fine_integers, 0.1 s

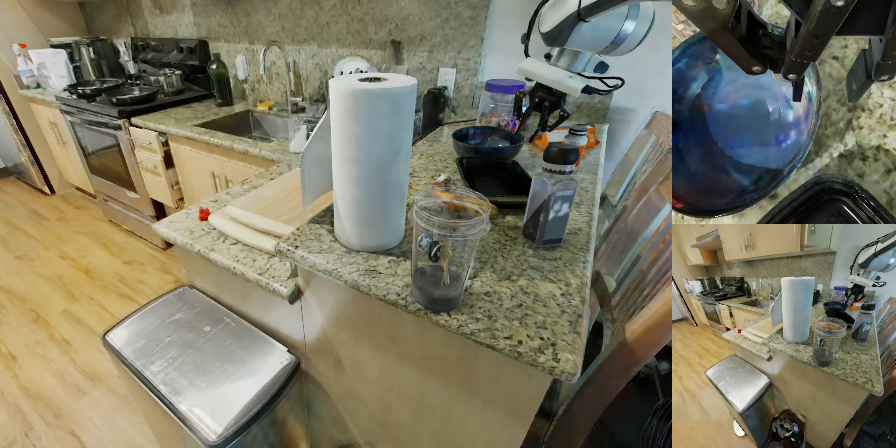R 680 -321 90, 24 3 -97, -97 -9 -25, 36. Camera 259 585 378, 69 -50 -52, -60 -80 -2
68033,-32077,9031,-21726,19867,-2386,3560

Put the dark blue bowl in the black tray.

68583,-32132,7160,-21630,19843,-2588,3530
